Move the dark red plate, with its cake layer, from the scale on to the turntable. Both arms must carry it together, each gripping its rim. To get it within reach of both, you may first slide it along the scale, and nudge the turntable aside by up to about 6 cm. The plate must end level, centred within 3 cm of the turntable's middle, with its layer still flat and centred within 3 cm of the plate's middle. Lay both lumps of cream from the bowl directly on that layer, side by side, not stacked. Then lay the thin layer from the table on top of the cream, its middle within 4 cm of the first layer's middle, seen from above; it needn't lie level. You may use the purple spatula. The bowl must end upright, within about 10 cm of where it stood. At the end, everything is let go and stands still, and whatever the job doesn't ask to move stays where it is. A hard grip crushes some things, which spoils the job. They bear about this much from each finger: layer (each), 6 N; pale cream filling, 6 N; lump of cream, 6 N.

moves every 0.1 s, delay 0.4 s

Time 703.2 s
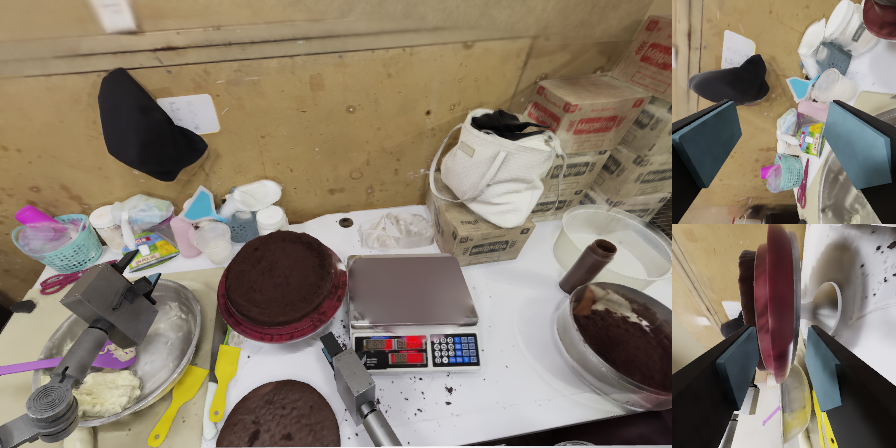C545 R494675333450509586505600493036e578629266 L388641362492516598537592487065e354619242 E500545

L463521498488485491500e499496511
L468523494488486491500e498496510
L472525490486487491500e498496510
L478526487485488491500e498496510
L483526485486489491500e498495510
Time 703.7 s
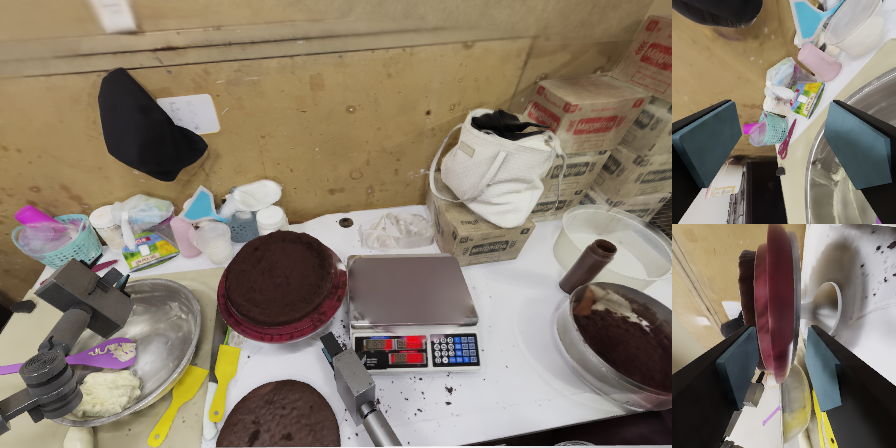C545 R494675333450509586505600493036e578629266 L365651363468539586556581483065e353618248 E500545

L489526482485491490500e498495509
L494524479484492490500e499496509
L499522478485493490500e499496509
L505521478485495490500e499495509
L508518476485496490500e499495509
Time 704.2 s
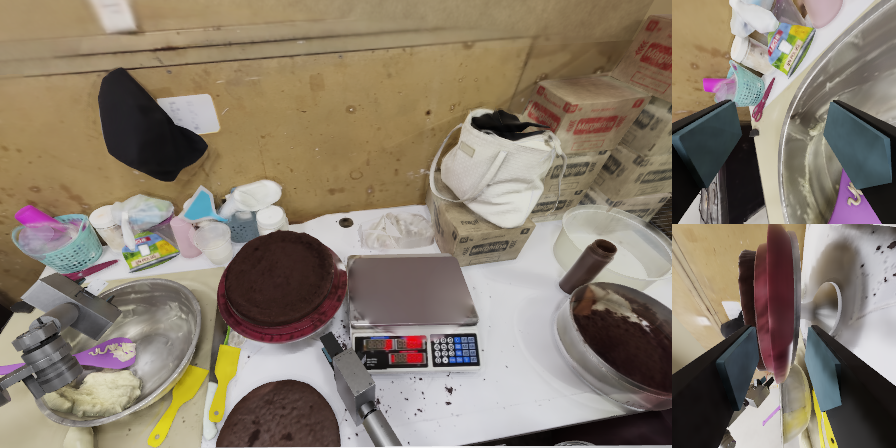C545 R494675333450509586505600493036e578629266 L354666355461567563573564477065e352615253 E500545

L512515476485497490500e499495509
L514512477485498490500e499495509
L516509478487499490500e499496508
L517506478488500491500e499496506
L518504478488501492500e499496506
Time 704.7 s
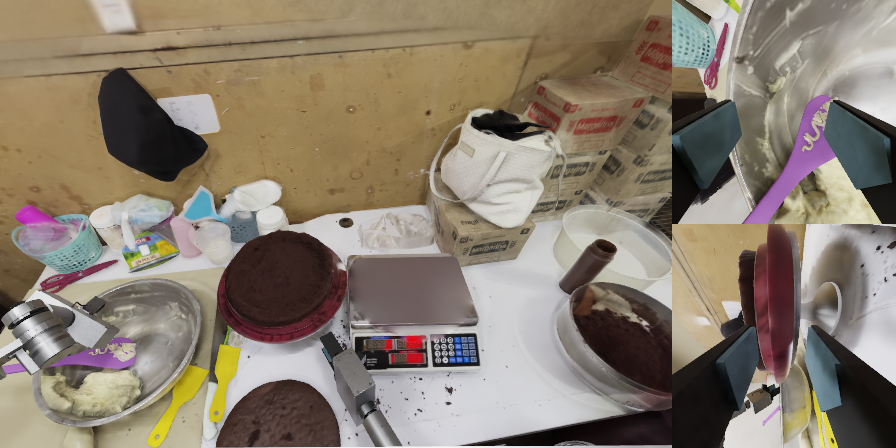C545 R494675333450509586505600493036e578629266 L357677341471589536586540468065e352613257 E500545

L518502480489501492500e499496506
L517500483490501492500e499496505
L515499485492501493500e499497504
L513498487493502494500e499498503
L512498488494502495500e499498503
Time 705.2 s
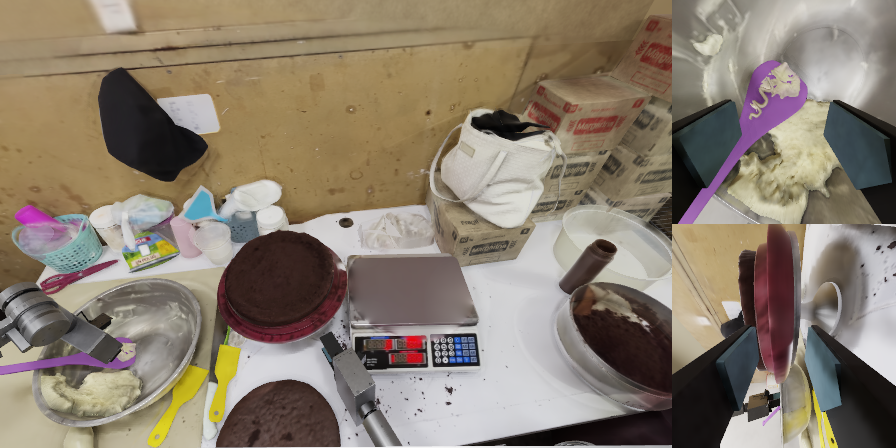C545 R494675333450509586505600493036e578629266 L367680329488598513591516462065e351611261 E500545

L509498491496501496500e499498502
L506498494497501497500e499499501
L503499497e500500501
Le500500501
hold
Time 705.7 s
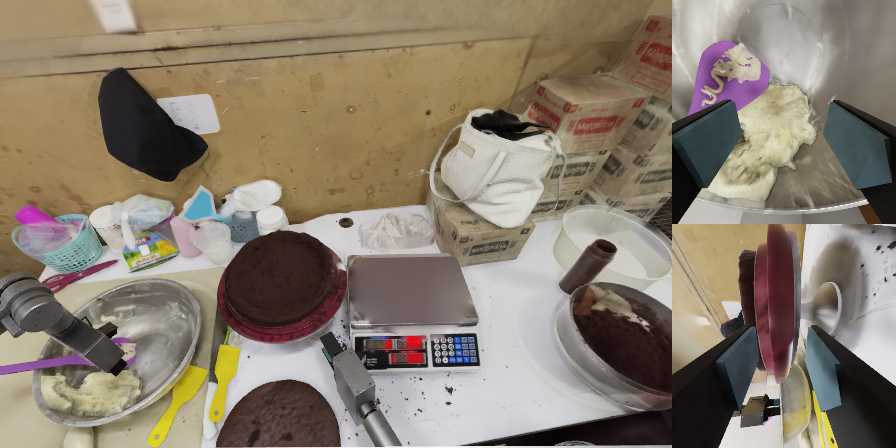C545 R494675333450509586505600493036e578629266 L374680322499600500591501458065e351609263 E500545

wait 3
L501506500499501500500
L502512499498502499500
L502514498498503499500
L501509499
L501509499498502500500
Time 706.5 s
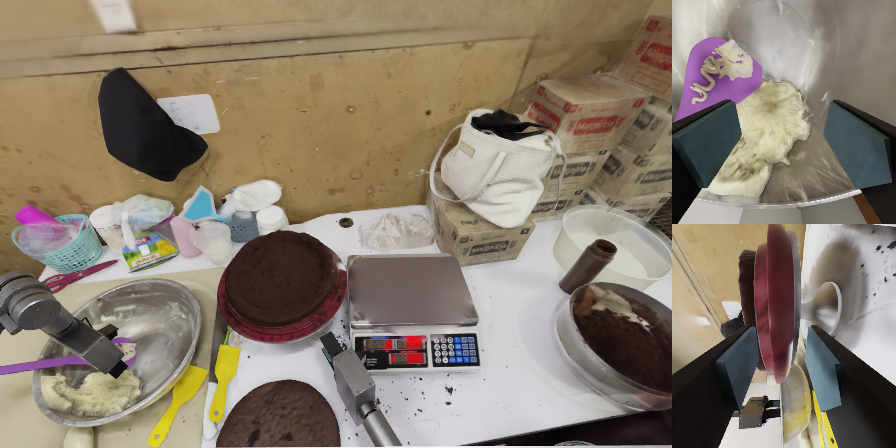C545 R494675333450509586505600493036e578629266 L375680321500600499590499457065e351609263 E500545

L501512499498503500500
L502514499498503499500
L502515498498502499500
L501514499498502500500
L501514499498503500500
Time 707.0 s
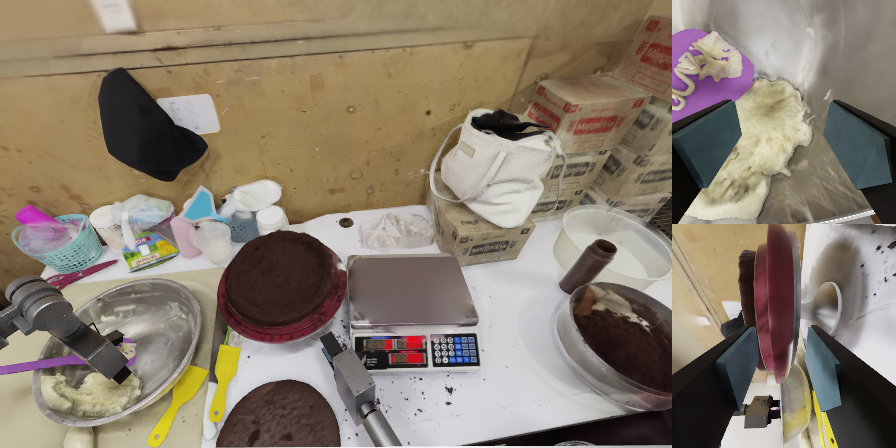C545 R494675333450509586505600493036e578629266 L376686320501600495588497453065e353611264 E500545

L502511499
L502511499499502500500
L501513499498503499500
L501514499498503499500
L501514499498502500500
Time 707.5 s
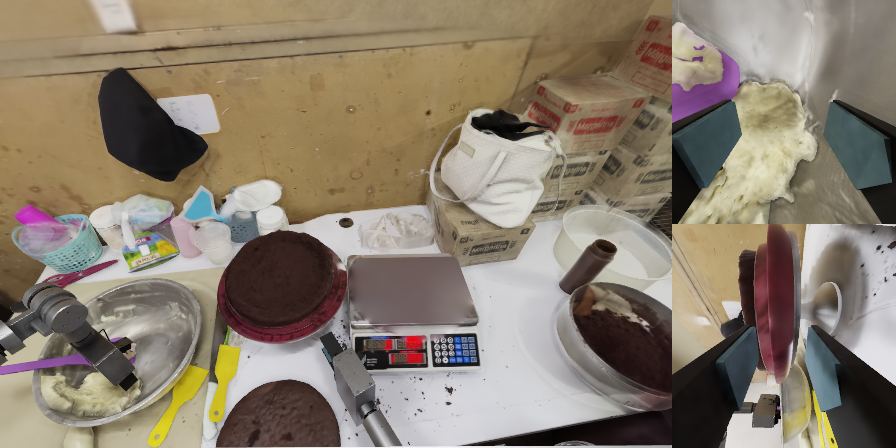C545 R494675333450509586505600493036e578629266 L376692320502600492586495449065e356613266 E500545

L501509499
L501508500
L500512500
L500513500
L501511500
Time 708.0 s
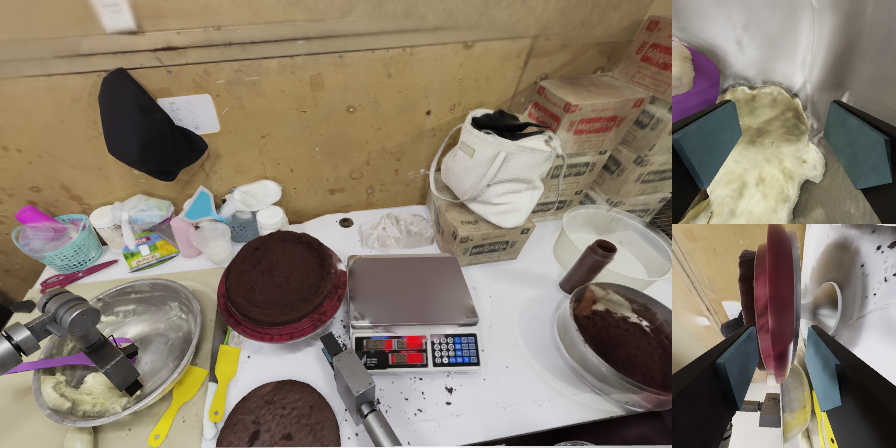C545 R494675333450509586505600493036e578629266 L377699319502599489584492446065e358614267 E500545

L502510500500499499500
L501510500
L500506500
L504501501498496499500
L506499502497494498500
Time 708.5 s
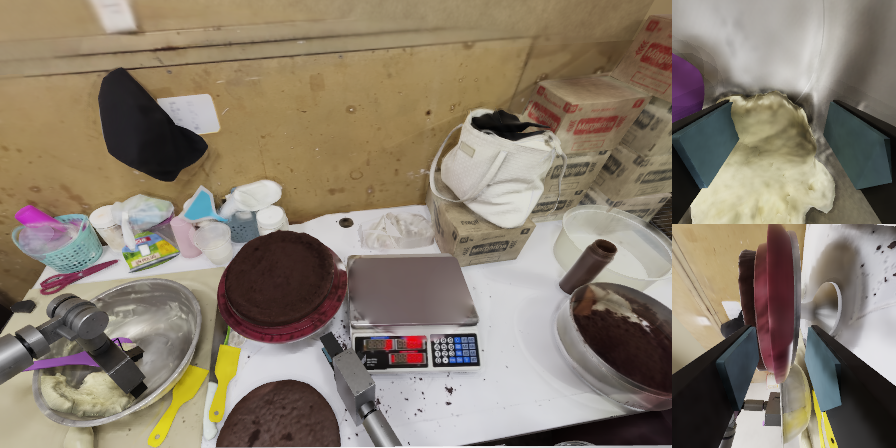C545 R494675333450509586505600493036e578629266 L377704320503599490584492446065e360616268 E500545

L507499503498494498500
L506499502499494498500
L506499502499495498500
L503500501499497499500
L503500501499497499490
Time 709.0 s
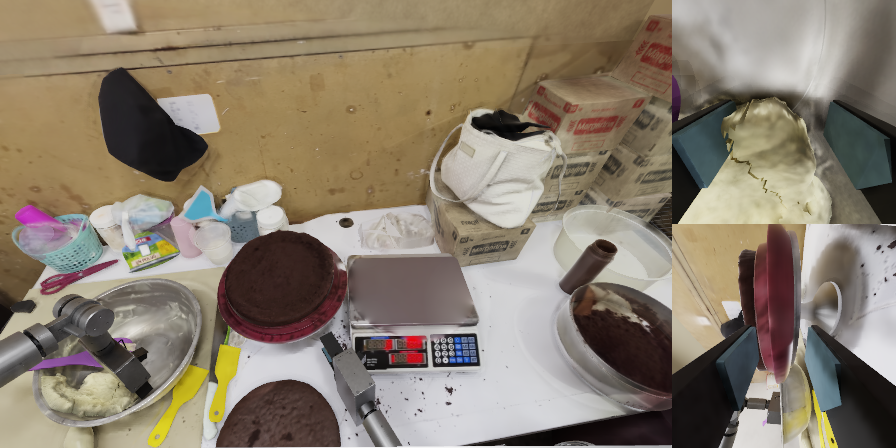C545 R494675333450509586505600493036e578629266 L380706320506599487587489452065e363616270 E500545

L504500502499496499490
L504500502499496498495
L503500502499496498500
L503500502499496499500
L503500501499497499500
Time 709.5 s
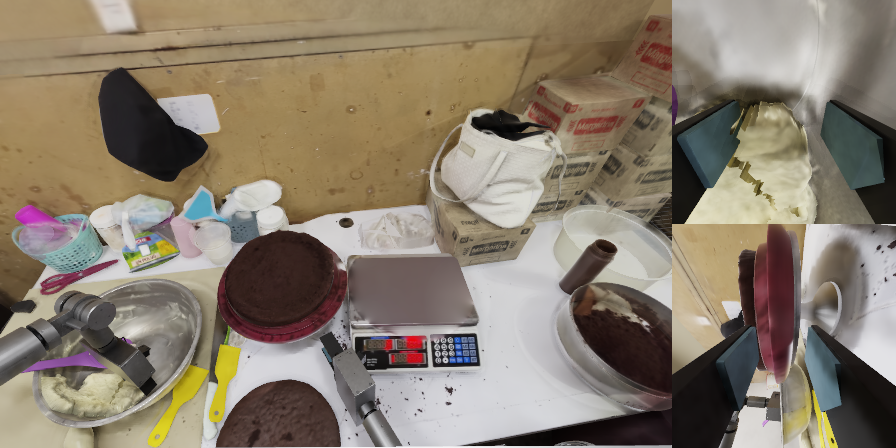C545 R494675333450509586505600493036e578629266 L382706321509599486590486459057e364616271 E500545

L503500501499497499500
L502500501499497499500
L502500501499497499500
L502500501499497499500
L503500501500497499500
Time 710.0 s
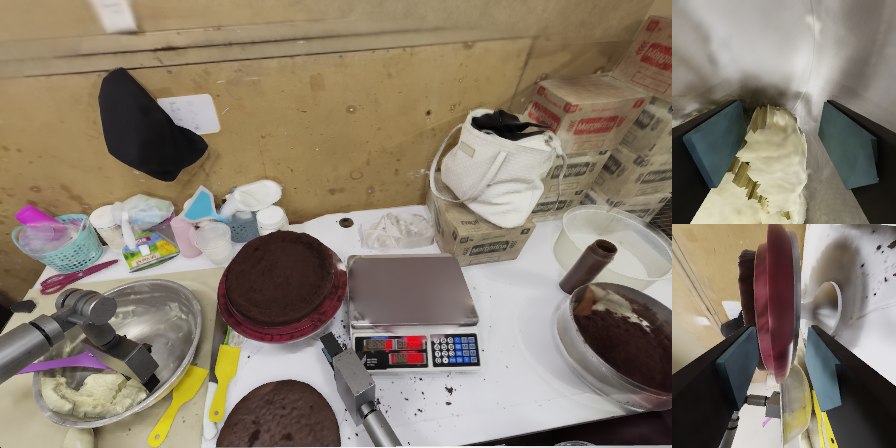C545 R494675333450509586505600493036e578629266 L383706321513598485592483465056e365616273 E500545

L503500501500497499500
L502500502499497499500
L502500502499497499500
L503500501499497499500
L503500501499497499500
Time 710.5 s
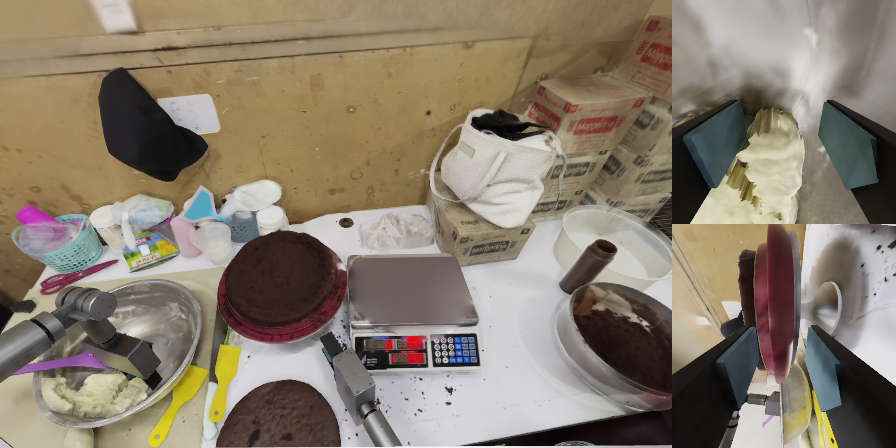C545 R494675333450509586505600493036e578629266 L385705322515598485593481470056e366616274 E500545

hold
hold
hold
hold
L497495502
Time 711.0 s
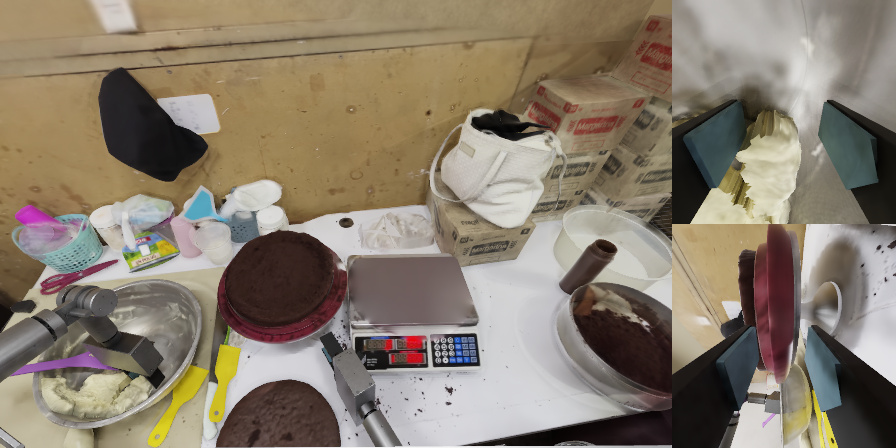C545 R494675333450509586505600493036e578629266 L386705323517597484594479474056e367616274 E500545

L495490504
L495491503
L496492498501499501500
L495491493502498502500
L494491491503497501500
L495492490502497501500
L496495493
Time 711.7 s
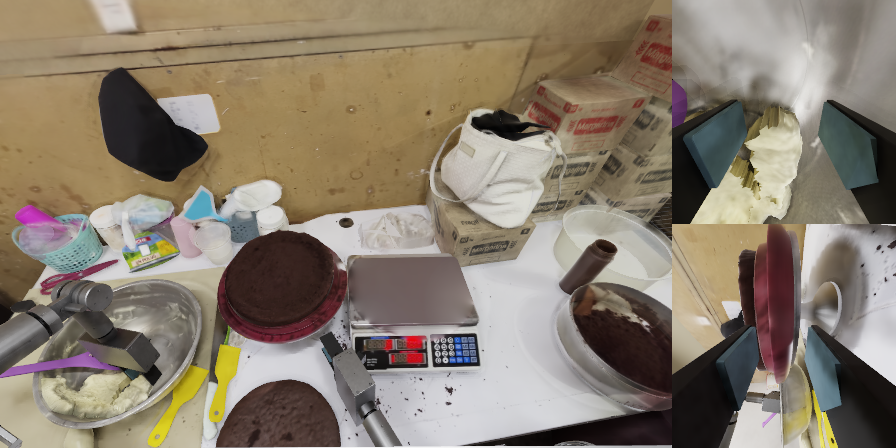C545 R494675333450509586505600493036e578629266 L384701324518597485595479475056e365615274 E500545

L497498496501499501500
L498499497
L498500497501499500500
L498500498
L498500497
